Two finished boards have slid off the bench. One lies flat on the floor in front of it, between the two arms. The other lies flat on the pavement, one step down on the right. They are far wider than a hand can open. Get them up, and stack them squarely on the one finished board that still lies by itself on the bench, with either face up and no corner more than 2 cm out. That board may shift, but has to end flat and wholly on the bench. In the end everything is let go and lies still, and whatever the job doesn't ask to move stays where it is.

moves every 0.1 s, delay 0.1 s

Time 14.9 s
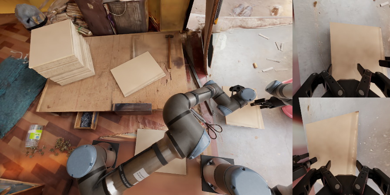C567 R681733322463593505592537485088 L642736327527595515595476480088

R461410503501502502500 L469403504501503499500
R451411500501503502500 L459405502501504499500
R443413497501504502500 L451408500501505499500
R433420492500506501500 L441415497500506499500
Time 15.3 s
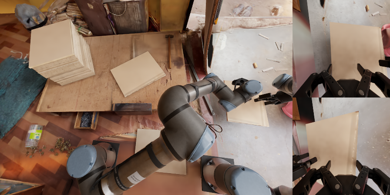C567 R673713322462592506591538484088 L634715329527595516595477478088

R425426489500506501500 L433422494500507499500
R418434484500507501500 L426430491500508499500
R414439482500508501500 L422435488500508499500
R411443480501508501500 L419439487500509499500
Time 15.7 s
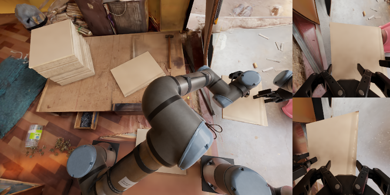C567 R656695320462592508590538480088 L618697328527595514594477473088

R410445479501508501500 L417442486500509499500
R407448480501509500500 L415445488500510498500
R405451482501510500500 L414449491500510498500
R402457487501511500500 L411455497500512499500
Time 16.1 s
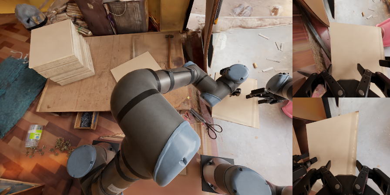C567 R635681315463592511588538473088 L598683326528595512591477467088

R400462491501512501500 L410461503500513499500
R397471498501514501500 L408470512500515499500
R395477503501515501500 L408477518500516499500
R393483508501516501500 L408484524500517499500
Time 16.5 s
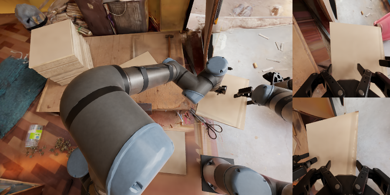C567 R612672312465592515585538464088 L576674327530595510588477457088

R393487511501517501500 L408488527500518499500
R392489513501517501500 L409491529500518499500
R392490514501518501500 L409492529499518499500
R392490516501518501500 L410493530499518499500
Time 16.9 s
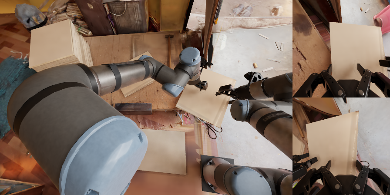C567 R587669314467592519580538453088 L553671334531595505581477445088

R391490517501518501500 L411494531499518499500
R392491521502518501500 L412495534499518499500
R392492525502517501500 L413496537499518499500
R395494531502517501500 L415498542499517499500
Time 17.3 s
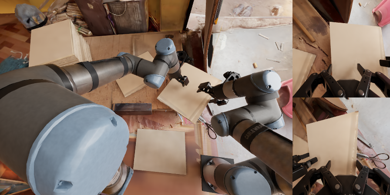C567 R561668318471593524572538441088 L531670342531595500572477434088

R396496536501516501500 L417499546499517499500
R399497543501516501500 L419500552500516499500
R400498548501515501500 L421501556500516499500
R402499551501515501500 L423502559500515499500
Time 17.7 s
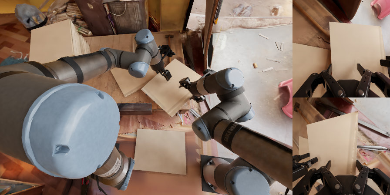C567 R537667326474593528563538432088 L510670354531595496562477425088

R403500553502515501500 L423504560499515500500
R403501553502515501500 L423506559499514500500
R403503553502514501500 L423507558499514500500
R410504549501512501500 L427509553499512500500
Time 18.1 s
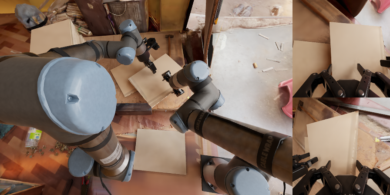C567 R514668337478592531554538425088 L491670369530595493552477418088

R417506545501511501500 L432510547499511500500
R430507538501508501500 L441511537499508499500
R441509531501505501500 L449513528499505499500
R456508523501503501500 L462512518499503500500
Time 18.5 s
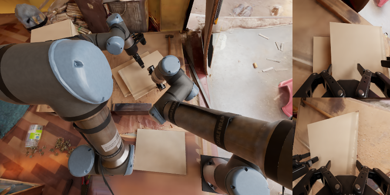C567 R494670348480592533547539420088 L474672381530595490545477414088

R467507517 L472510511
R479504511 L483507505
R487502507 L491505501
R493499505 L496503499
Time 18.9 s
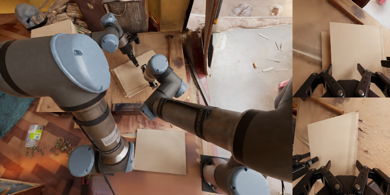C567 R485672351481592534545539420088 L466675385529595490543477413088

R496498504 L499502497
R498497504 L500501497
R498497503 L501501497
R498497503 L501501496
R499497503 L501501496
R497498504 L499502498
R495499506 L497503499
R489502510 L491505504
R484505514502500501500 L486507508500500500500
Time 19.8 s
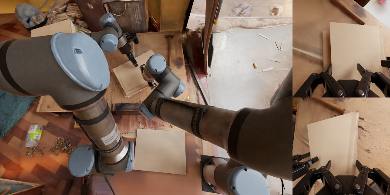C567 R484673352481592534545539420088 L465675386529595489543477413088

R480508516 L482509510
R477511518503500501500 L480512512501500500500
R481511515503501501500 L484513509
R486511512 L489514506
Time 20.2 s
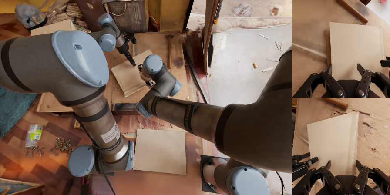C567 R480675355480592534545539420088 L461677389529595490543478413088

R491509508 L494512502
R495508506 L497511500
R497506504 L499509499
R498505503 L500508498
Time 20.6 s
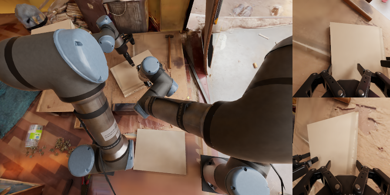C567 R477678356480591535545540420088 L458680390529595491543478412088

R499504502 L500507498
R499503502 L501506497
R500502502 L501504497
L501503497
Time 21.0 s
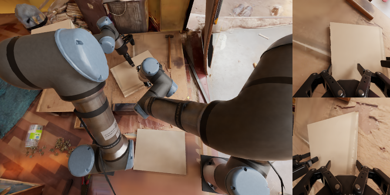C567 R477680357480591536544541420088 L458681391529595491543478412088

L501502497
R500499502 L501502497
L501502497
L501502497
L501502497
L501502497
R501500500500500499500 L500501498500500501500
R502502499 L499501499
R503503497 L497500501
R504503495 L496500504
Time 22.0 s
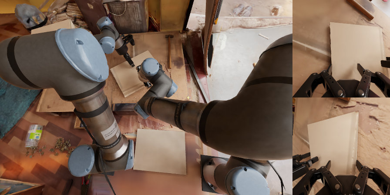C567 R477680357480591536544541420088 L458681391529595491543479412088

R505499493 L495496505
R505493493 L495491507
R504482494 L496482504
R503474494 L498475501
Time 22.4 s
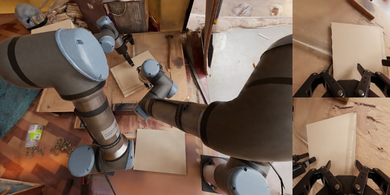C567 R478680355481591536545540420088 L457681392529595491543479412088

R506466471498503500500 L507466476500503502500
R510460448497506500500 L517458452501506503500
R514466424496509499500 L527464426501510504500
R517474406496512499500 L534472407500512505500
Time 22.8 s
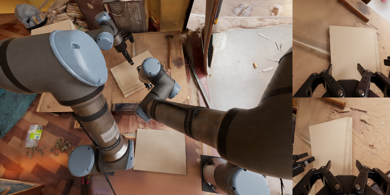C567 R479673349482592535543540419088 L458674388528596491542479412088

R519483396495514499500 L538481396500514505500
R520489390495515499500 L539487390500515506500
R521493388495515499500 L540491388500515506500
R521495387495515499500 L540493387500515506500
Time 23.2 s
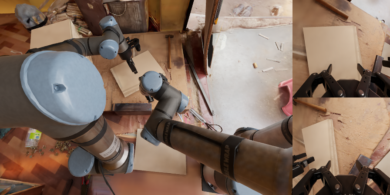C567 R483668325486593533534536413088 L468668365523597488533481408088

R522499387495515499500 L541497386500515506500
R522501386495515499500 L540500386500515506500
R522505387495515499500 L540504386500515507500
R522508387495515499500 L540507386500515507500
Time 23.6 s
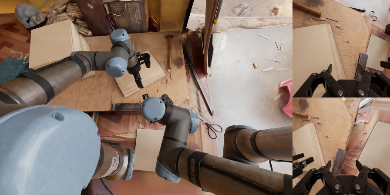C567 R488667298491595530523531408088 L478667338516598485522482404088

R522510387495515499500 L540510387500515507500
R522512388495515499500 L539511387500515506500
R522514388496515499500 L539514387500515506500
R522517388496515500500 L538516388500515506500
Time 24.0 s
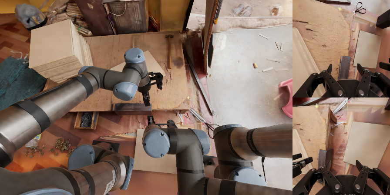C567 R493669270495596527512527404088 L489669311509598483510482402088

R521531394496514500500 L536531393500514506500
R520544400496514500500 L534544399500513505500
R517563415496512499500 L529564413500511505500
R515579428497510499500 L524580426500509504500
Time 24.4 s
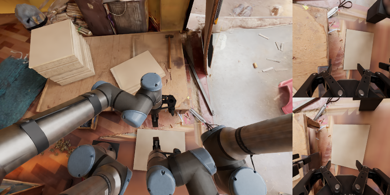C567 R497676244498597523500523403088 L498676286502598483500483402088

R512583445498508499500 L517584443500507503500
R510583458498506500500 L512584456500506502500
R508572473499504500500 L507573471500504502500
R506561485 L503563481
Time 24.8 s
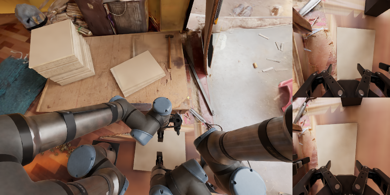C567 R500695229500598521493521403088 L504695271499598482493482402088

R504546492 L501547489
R502534497 L500534494
R501521499 L499522497
R501512500 L499512498
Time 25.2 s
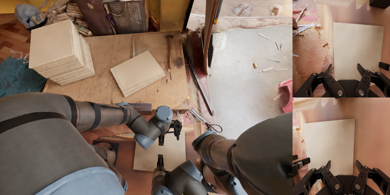C567 R501707226500598521492521403088 L505708268498598482492482402088

R501506500 L499507499
R501503500 L499503499
L499501499
hold
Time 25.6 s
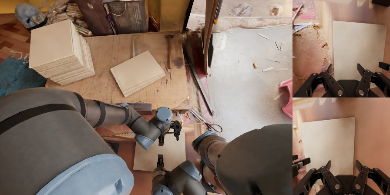C567 R501709226500598521492521403088 L505710268497598482492482402088

hold
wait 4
R499502501 L500503500
R499505501 L500506499
R499508502 L499509499
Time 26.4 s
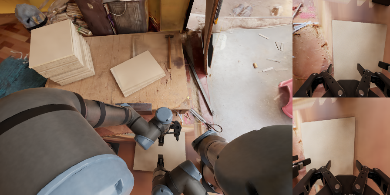C567 R501710226500598521492521403088 L504710268497598482492482402088

R499510502 L499512498
R499514502 L499515499
R499517502 L499518499
R499516501 L500517499
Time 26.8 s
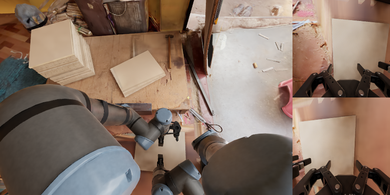C567 R501712226500598521492521403088 L504712267497598483492482402088

R500515501 L500516500
R500511502 L500512499
R500508502 L500509499
R500505503 L500506497
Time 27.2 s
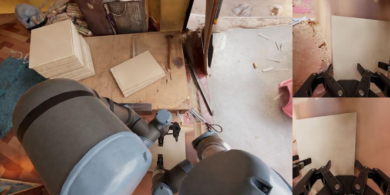C567 R501716227500598521492521403088 L504716267497598483492482402088

R500503505 L500504496
R501502505 L499503495
R501501506 L498502494
R502501506501500499500 L498502494
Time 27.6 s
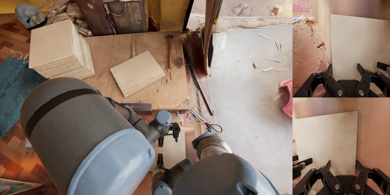C567 R501717227500598521492521403088 L504717266497598483492482402088

R502501505 L498502494499500500500
R502498504 L498500495
R502496504 L499497496
R501491504 L499493496
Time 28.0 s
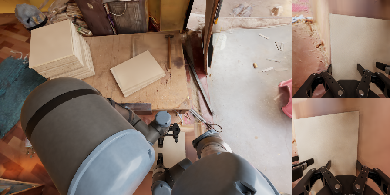C567 R501717228501598521492521403088 L504717266497599483492483402088

R501487504 L499489496
R501484504 L499485496
R501482504 L499482496
R501482504 L499483496
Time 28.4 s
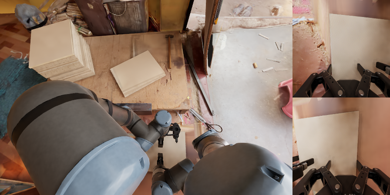C567 R501714228501598521492521403088 L504715266497599483492483402088

R501484504 L499484496
R501488504 L499489496
R501492503 L499493496
R502496503 L499497496
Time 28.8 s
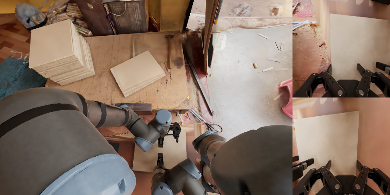C567 R501710228501598521492521403088 L504711266497599483492483402088

R502498503 L499499496
R502499504 L499500496
R502500504 L499501496
R502500504 L499501496
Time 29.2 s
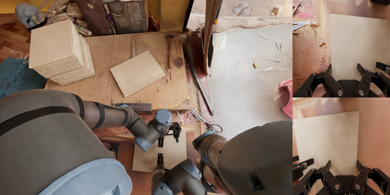C567 R501709228501598521492521403088 L504710266497599483492483402088

R502500504 L499501496
R501498504 L499498496
R501495504 L499496497
R501488505 L499488497
R501481506 L498482498
R500471509 L498472501
R500462512 L497463503498500499500
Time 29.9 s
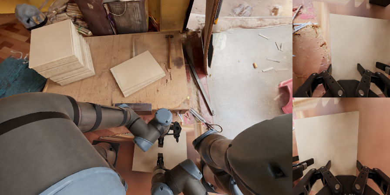C567 R501707228501598521492521403088 L504707266497598483492483402088

R499455514501499499500 L496456506498499499500
R499451516 L495452507
R499448518501498499500 L495449509499498499500
R499446519 L494448510
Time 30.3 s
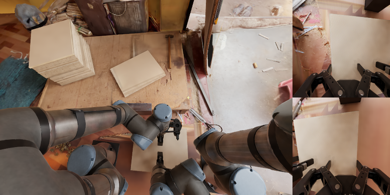C567 R501697230501598521493521402088 L503697268498598483493482402088

R498446524501497500500 L492448515499497500500
R497446528501496500500 L491448520499496500500
R496448537501494500500 L487450529498494500500
R495450545501493500500 L484452537498493500500
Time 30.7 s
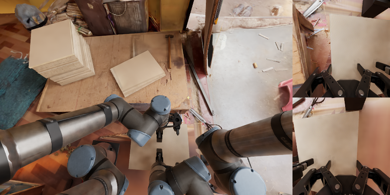C567 R500684234501598520495520402088 L502685273499599483495483402088

R493457556501491500500 L480459548498491500500
R491463565501490500500 L477465557499490500500
R490471574501488501500 L474474565499488500500
R489477580501487501500 L471481571499487500500
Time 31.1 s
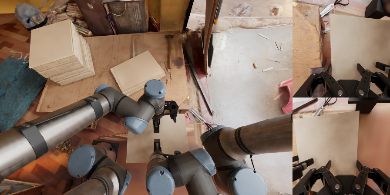C567 R498674246500598520502520402088 L497674284500598482502482402088

R488482587502486501500 L470486577499486500500
R487485591502486501500 L469490581499486500500
R488488597502486501500 L469493586499485500500
R488491601502485501500 L469495589498485500500
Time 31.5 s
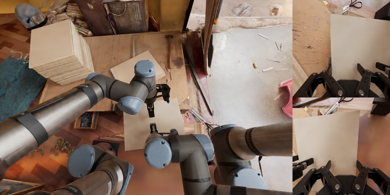C567 R495670265497598520513520403088 L490670303502598483513483402088

R489494604501485501500 L470498592498485500500
R490496606501485501500 L471500593498485500500
R491498608501485501500 L473503594498486500500
R492499609501486501500 L474504595499486500500
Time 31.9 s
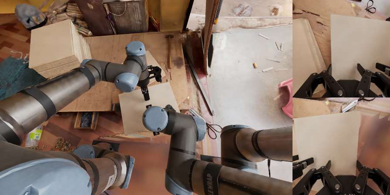C567 R492668288495598520525520405088 L483669325504598483525482405088

R493500610502486501500 L475506595499486500500
R493500610502486501500 L476506596499486500500
R492502610502487501500 L475508595499486500500
R490504610502487501500 L475510595499487499500
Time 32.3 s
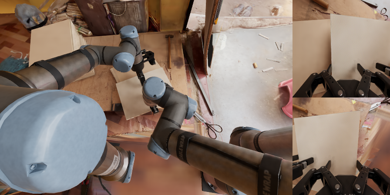C567 R490669313492598519536520409088 L476669349506598484536483408088

R489505602501489501500 L476511588499488499500
R489506595501490501500 L478512581499490499500
R487508579501493501500 L481513567499493499500
R486509566501495501500 L483515555498495499500
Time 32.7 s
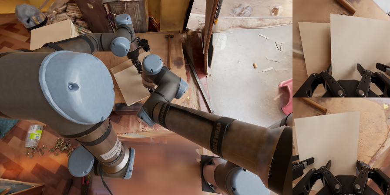C567 R487671337490598518545521413088 L470671371508599485545483413088

R488508549501497500500 L487514540498497499500
R489506536 L491512528
R492503524 L495509517
R495501516 L498506508
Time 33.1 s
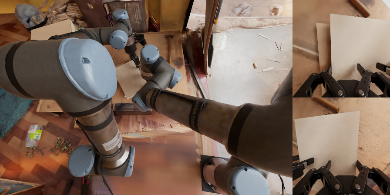C567 R484673349490598518548521415088 L466674382508598485548482414088

R497499510 L500504503
R498498507 L501503500
R498497505 L502503498
R499497504 L502503498
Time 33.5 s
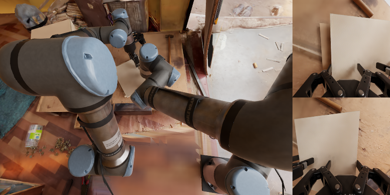C567 R484674351490598518548521415088 L465674384508598484548482414088

R499497504 L503503497
R499497504 L503503497
R497498506 L501503499
R495499507 L499504501
R490501512 L493505506
R485502517 L488507511500500500500
R481505520502500501500 L485510514
R479508522 L482512516
